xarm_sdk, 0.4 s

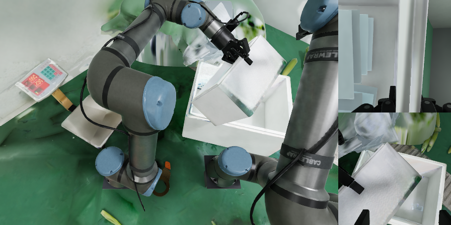R 286 -425 826, 47 -1 -88, 1 -100 1, 88. L 348 -304 648, -54 -73 -41, -23 -33 91, 24. Camera -194 17 1204, 49 -1 -87, 0 -100 0
right.set_servo_cartesian([285.6, -424.9, 825.7, 179.1, -28.3, 0.8])
right.set_gripper_position(850)
left.set_servo_cartesian([348.4, -304.2, 647.8, 114.1, 0.6, -36.4])
left.set_gripper_position(237)

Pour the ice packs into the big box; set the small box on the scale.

right.set_servo_cartesian([285.6, -424.9, 825.8, 179.1, -28.3, 0.9])
left.set_servo_cartesian([352.2, -332.6, 646.1, 112.2, -0.2, -36.7])
left.set_gripper_position(3)
